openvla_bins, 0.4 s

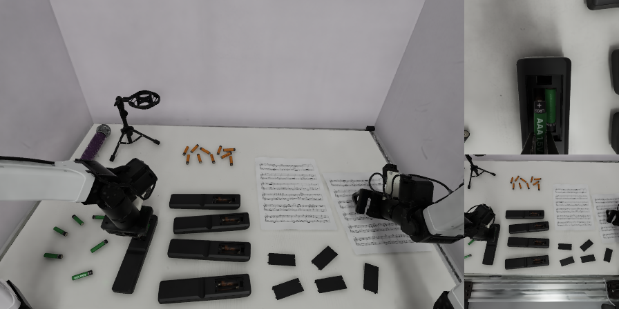R 404 131 837, -5 -9 99, -98 -17 -6, 94. L -239 194 729, 1 58 82, 99 10 -8, 9. Camera 670, 2 -76 -65

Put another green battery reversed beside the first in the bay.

128 128 128 128 128 128 255 128 129 129 128 128 128 0
